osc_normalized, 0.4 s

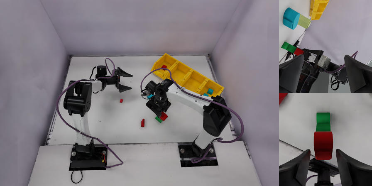R 200 -109 101, 4 3 -100, 70 -71 0, 48. L 401 74 135, 18 -96 -22, 50 -10 86, 82. Camera -159 38 931, 51 -2 -86, -2 -100 1

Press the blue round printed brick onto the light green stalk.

[0.003, -0.188, 0.250, 0.065, -0.109, -0.153, -0.02, -0.029, -0.059, -0.015, 0.131, -0.213, -0.158, -0.73]
